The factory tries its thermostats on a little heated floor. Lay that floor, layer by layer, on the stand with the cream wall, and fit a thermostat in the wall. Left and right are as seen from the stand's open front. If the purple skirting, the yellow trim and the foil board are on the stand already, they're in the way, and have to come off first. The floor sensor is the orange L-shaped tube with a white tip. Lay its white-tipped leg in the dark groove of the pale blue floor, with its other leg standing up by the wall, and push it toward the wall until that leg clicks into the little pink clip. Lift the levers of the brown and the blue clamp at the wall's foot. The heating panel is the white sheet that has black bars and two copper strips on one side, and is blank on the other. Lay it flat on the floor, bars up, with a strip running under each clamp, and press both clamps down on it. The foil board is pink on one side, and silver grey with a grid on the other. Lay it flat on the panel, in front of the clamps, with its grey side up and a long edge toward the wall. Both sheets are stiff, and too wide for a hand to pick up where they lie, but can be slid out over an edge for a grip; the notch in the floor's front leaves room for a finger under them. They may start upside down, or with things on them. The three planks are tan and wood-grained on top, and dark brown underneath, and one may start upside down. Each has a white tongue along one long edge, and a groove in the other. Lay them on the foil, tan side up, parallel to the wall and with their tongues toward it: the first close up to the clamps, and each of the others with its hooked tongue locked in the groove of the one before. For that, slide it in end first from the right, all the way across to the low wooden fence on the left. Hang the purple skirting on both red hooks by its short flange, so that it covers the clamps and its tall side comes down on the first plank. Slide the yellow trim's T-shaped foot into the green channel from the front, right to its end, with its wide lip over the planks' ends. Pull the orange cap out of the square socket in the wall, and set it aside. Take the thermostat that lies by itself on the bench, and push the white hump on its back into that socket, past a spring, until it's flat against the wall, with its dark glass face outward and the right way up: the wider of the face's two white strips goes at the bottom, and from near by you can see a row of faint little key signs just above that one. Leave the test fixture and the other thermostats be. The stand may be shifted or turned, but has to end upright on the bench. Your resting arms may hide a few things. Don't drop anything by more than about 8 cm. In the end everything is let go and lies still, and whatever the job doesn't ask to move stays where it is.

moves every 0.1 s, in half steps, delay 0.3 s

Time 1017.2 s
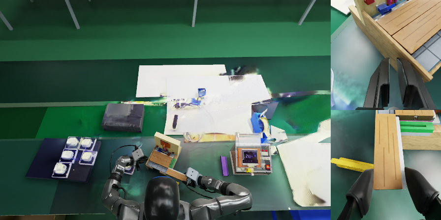C555 R514777329428562532541500591040e570715292 L465779357574558534542499409009e425742299

R489500505
R489500505
R492500506
R495498503
hold
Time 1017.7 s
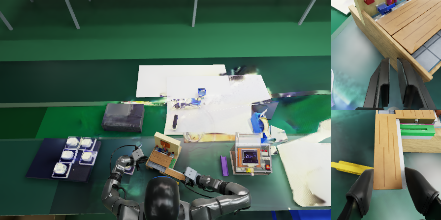C555 R512777330428562532541500591040e570716293 L465779357574558534542499409009e425742299

hold
hold
hold
hold
hold
R489500505
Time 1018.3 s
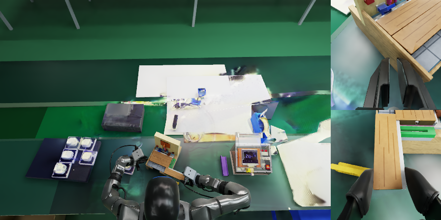C555 R512777330428562532541500591040e569717294 L465779357574558534542499409009e425742299

R481500508
R475502510
R474502511
R466500514
R461500518
R461500518
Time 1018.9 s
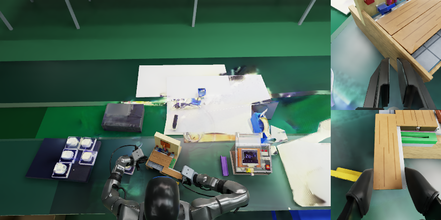C555 R508777332428561532540500591040e569718296 L465779357574558534542499409009e425742299

R467502516
R474502516
R485500510
R489500508
R489500508
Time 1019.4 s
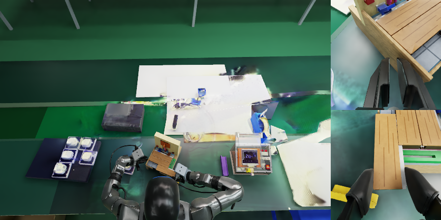C555 R500777335428561532540500592040e565723301 L465779357574558534542499409009e425742299

R484500509
R485500510
R487502509
R487502509
R493500507
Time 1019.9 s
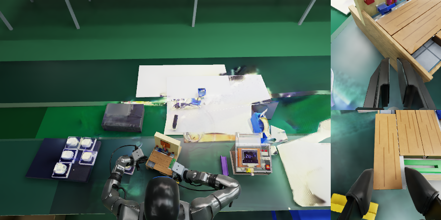C555 R496777337428561532540500592040e563725304 L465779357574558534542499409009e425742299

R498500504
hold
hold
R501500502500502497514
R501500502500502497513
